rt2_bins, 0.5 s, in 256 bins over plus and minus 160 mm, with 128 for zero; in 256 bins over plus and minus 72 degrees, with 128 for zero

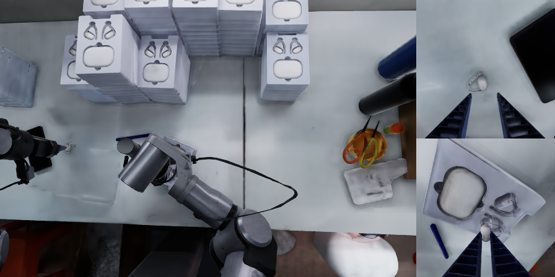R 327 -1 68, -2 13 -99, -99 -16 0, 15. L 393 376 52, 0 0 -100, 21 98 0, 42. Camera 328 -237 868, 12 9 -99, 2 -100 -9

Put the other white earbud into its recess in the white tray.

0 128 129 128 128 128 128 234 130 126 127 128 128 154 151
